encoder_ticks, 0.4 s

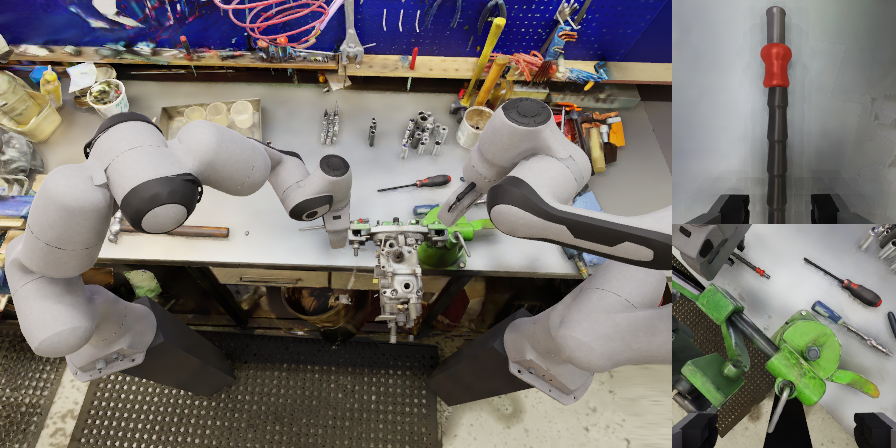R joints -1 -41 -1 -158 1 118 45, 226 -285 320, 0 3 -100, 71 -70 -2, 78. L joints 1 39 -2 -111 2 149 65, 320 4 22, -2 1 -100, -98 -19 1, 34. Camera -218 -17 1077, 45 1 -89, 3 -100 1
2035,1577,2038,250,2056,3391,2561,78,2065,2495,2024,782,2070,3747,2787,34

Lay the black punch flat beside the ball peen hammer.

2035,1577,2038,250,2056,3391,2561,78,2056,2512,2031,795,2072,3760,2777,35
